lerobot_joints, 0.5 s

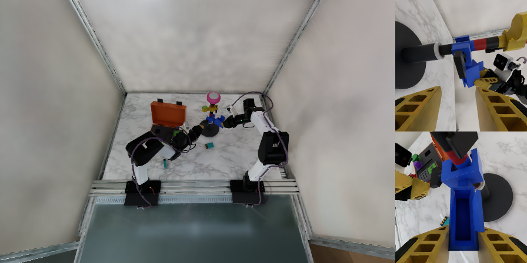R joints 2 98 73 -49 -48 -35, 356 -173 158, 18 74 -64, 73 -54 -42, 27. L joints -46 107 34 69 -3 -79, 324 -36 143, 71 -70 -8, -7 -18 98, 38. Camera -172 13 969, 50 -2 -87, -1 -100 2
{"right_j1.pos": 2.3, "right_j2.pos": 97.6, "right_j3.pos": 73.0, "right_j4.pos": -48.5, "right_j5.pos": -47.9, "right_j6.pos": -35.2, "right_grip.pos": 29, "left_j1.pos": -46.3, "left_j2.pos": 107.0, "left_j3.pos": 34.2, "left_j4.pos": 68.6, "left_j5.pos": -2.5, "left_j6.pos": -79.1, "left_grip.pos": 41}

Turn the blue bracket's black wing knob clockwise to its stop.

{"right_j1.pos": 2.3, "right_j2.pos": 97.6, "right_j3.pos": 73.0, "right_j4.pos": -48.5, "right_j5.pos": -47.9, "right_j6.pos": -35.2, "right_grip.pos": 0, "left_j1.pos": -50.0, "left_j2.pos": 113.6, "left_j3.pos": 33.8, "left_j4.pos": 81.0, "left_j5.pos": -14.3, "left_j6.pos": -89.3, "left_grip.pos": 40}
